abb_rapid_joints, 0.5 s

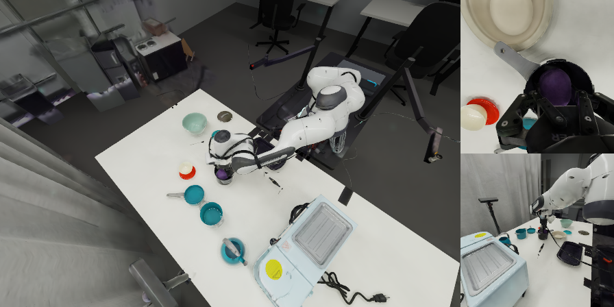R joints 34 73 -66 -89 72 114 -55, 665 -176 60, 1 -1 -100, -12 99 -1, 57. Camera 970 154 990, -39 -36 -85, -67 74 -1
MoveAbsJ [33.6,72.8,-65.8,-89.0,71.6,114.2,-54.8], vmax, fine, tool0;
g_MoveTo 57.4;

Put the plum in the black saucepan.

MoveAbsJ [33.8,72.6,-65.8,-89.5,71.6,113.9,-54.8], vmax, fine, tool0;
g_MoveTo 17.2;
